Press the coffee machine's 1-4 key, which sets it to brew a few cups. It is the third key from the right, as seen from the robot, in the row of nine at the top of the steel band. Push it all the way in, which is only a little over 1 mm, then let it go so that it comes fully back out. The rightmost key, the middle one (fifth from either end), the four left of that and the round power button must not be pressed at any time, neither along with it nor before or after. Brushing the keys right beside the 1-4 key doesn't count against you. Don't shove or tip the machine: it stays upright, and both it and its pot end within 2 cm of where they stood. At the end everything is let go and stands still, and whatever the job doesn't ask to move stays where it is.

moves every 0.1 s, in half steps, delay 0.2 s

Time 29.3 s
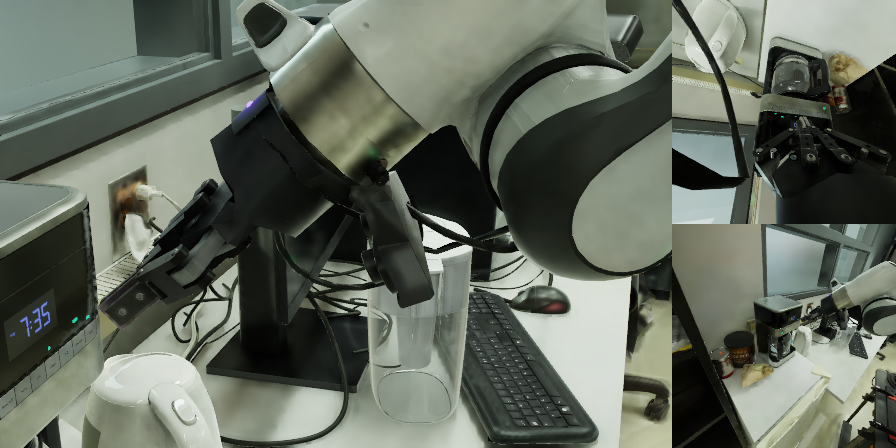C520 R467559372426567502500503400000e609469368

R543498496506496494500
R535506494506496494500
R532508495506496494500
R532506500503498495500
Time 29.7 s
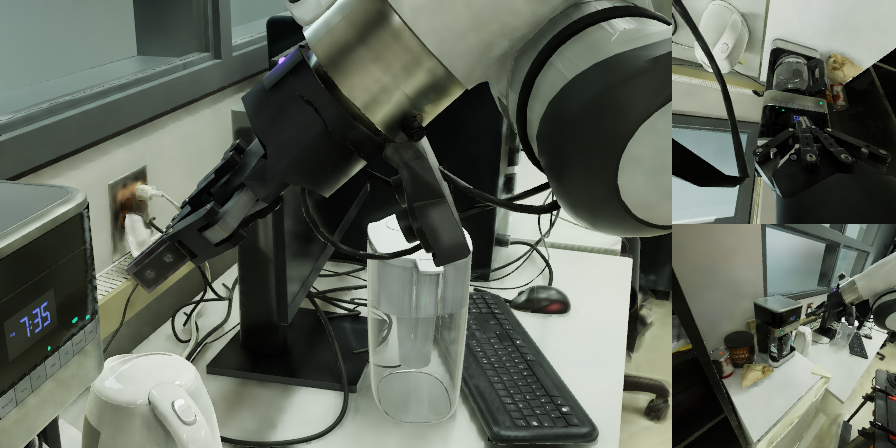C520 R470556372426568502500503400000e616467369

R531506501503498495500
R529504502
R524498502
R515496502
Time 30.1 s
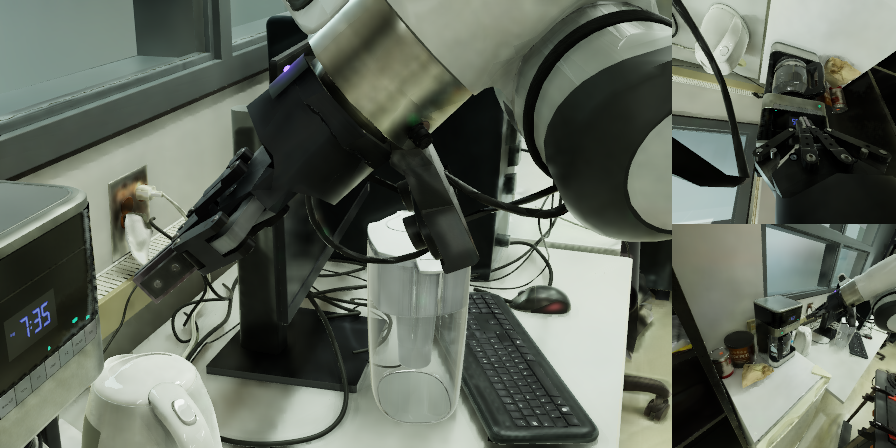C520 R472558371428569502501504400000e617467369

R508496502
hold
R496502503
R495504502
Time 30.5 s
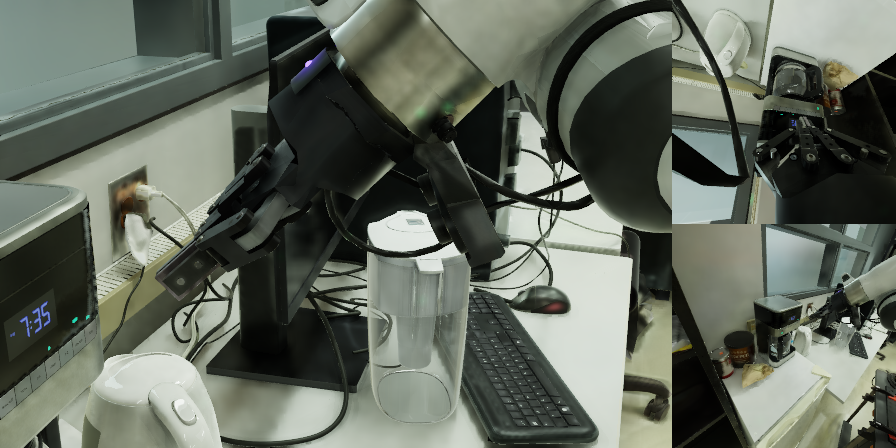C520 R475557371428569502501505400000e620467369

R493504501
R493502501
R493502501
R493502501
R493502501
R494502499
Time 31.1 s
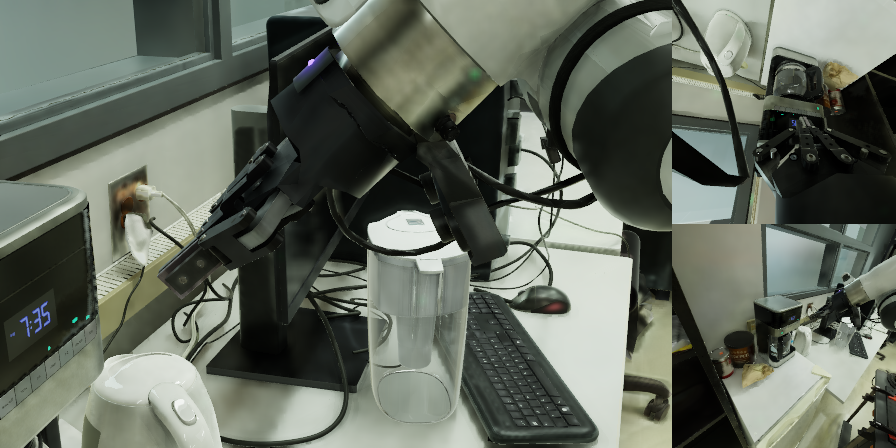C520 R475557372428569502501505400000e620467369

R494502499
R492502498
R492502498
R492500498
R493496496
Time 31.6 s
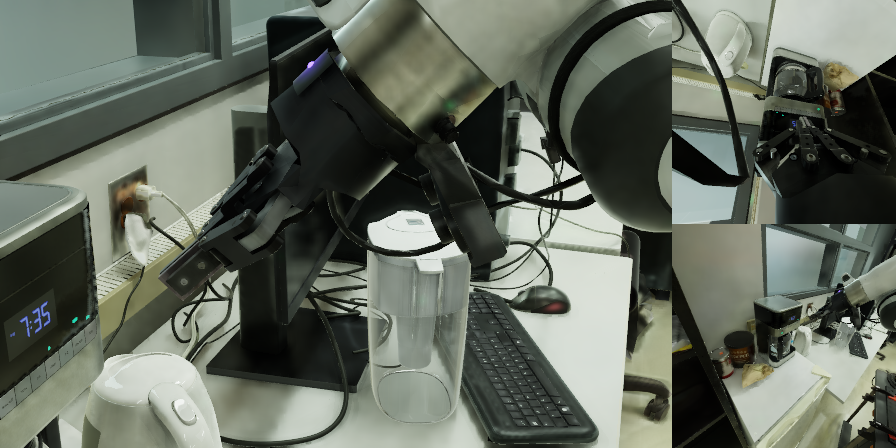C520 R475557372428570503501505400000e620467369

R495496497
R497496498499500502540
R499498497500500500540
R501500498500500500540
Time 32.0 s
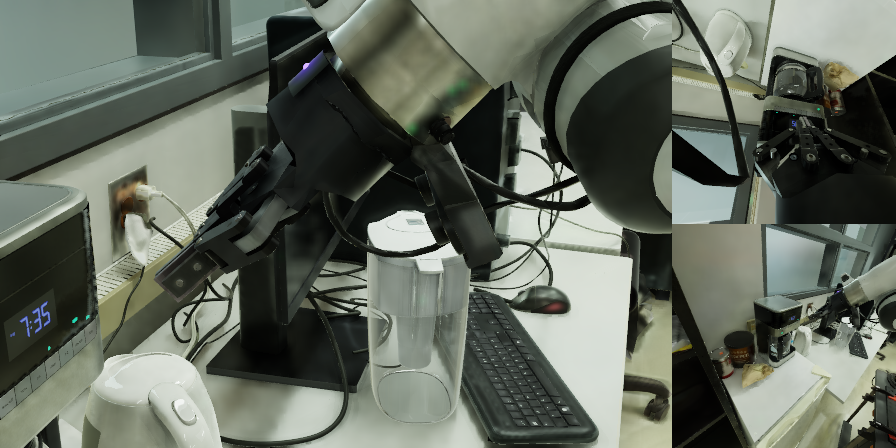C520 R474557372428570503501505400002e619467369

R501500498500500500540
R501500498500500500540
R501500498500500500540
R501500498500500500531
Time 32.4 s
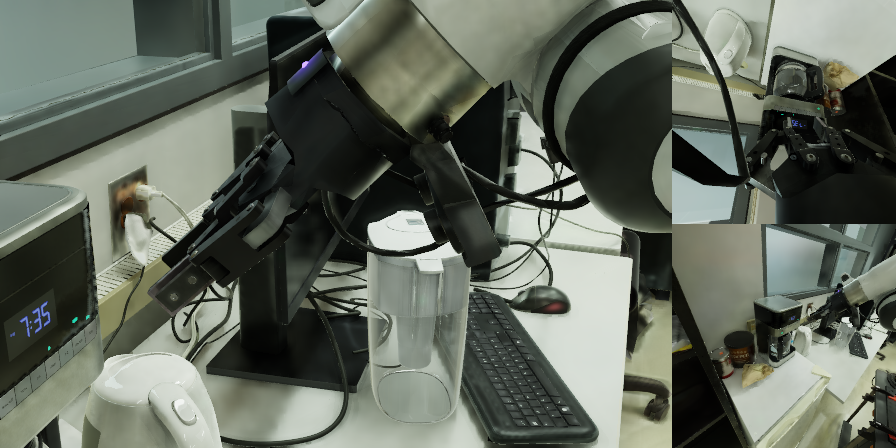C520 R474557372428570503501505400057e619467369

R501500498500500500517
hold
hold
hold
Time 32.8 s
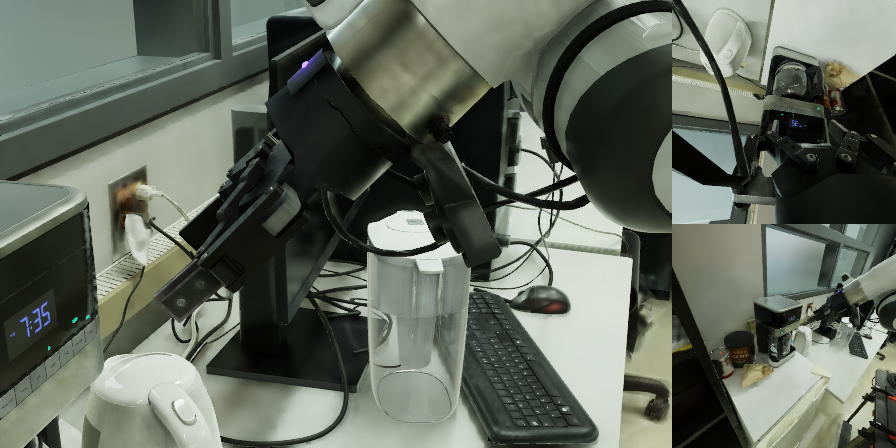C520 R474557371428570502502505400087e619467369

hold
R503500504
R502500505
R503500504
hold
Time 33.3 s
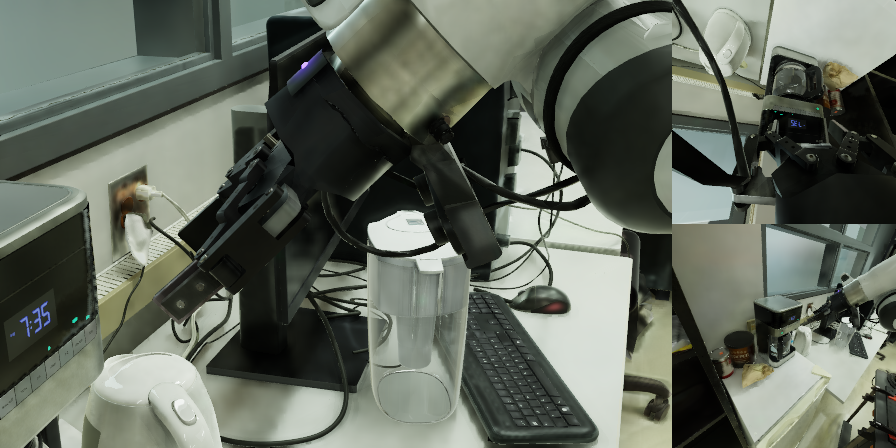C520 R474557371428570502502505400087e619467369

hold
hold
hold
hold
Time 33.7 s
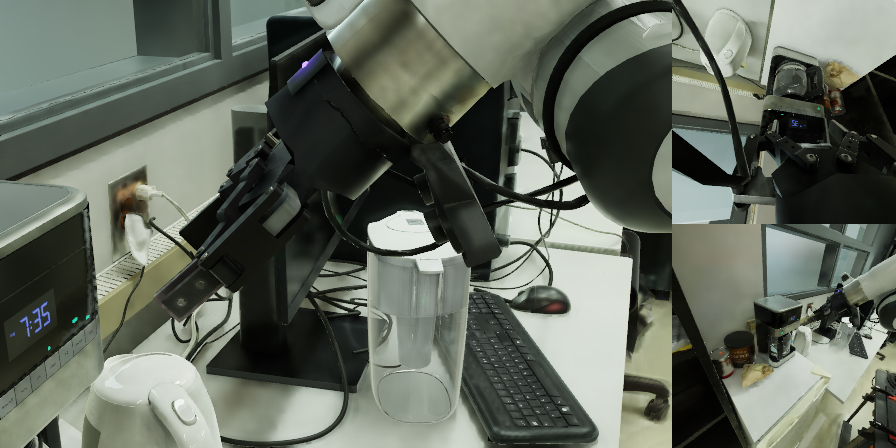C520 R474557372428570503502505400087e619467369

hold
hold
hold
hold
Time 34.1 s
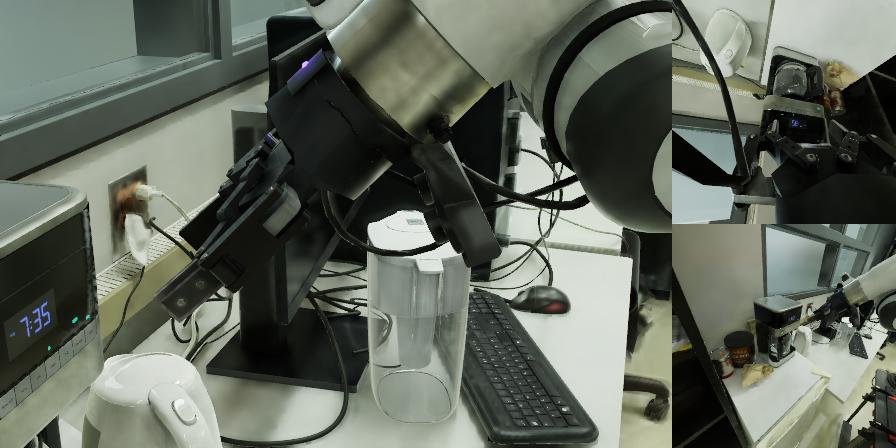C520 R474557372428570503502505400087e619467369

hold
hold
hold
hold
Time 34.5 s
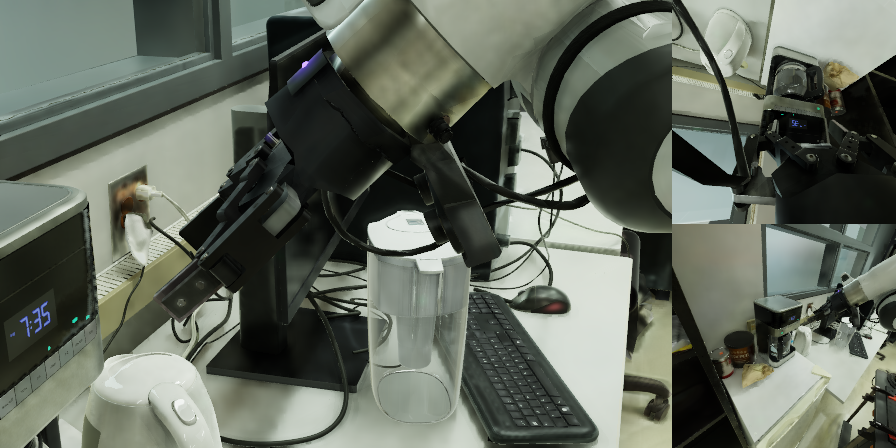C520 R474557372428570503502505400087e619467369

hold
hold
hold
hold
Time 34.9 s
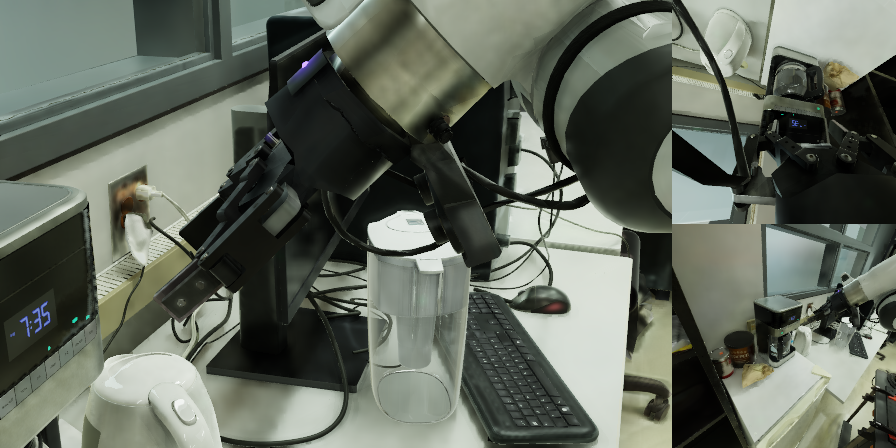C520 R474557372428570503502505400087e619467369

done
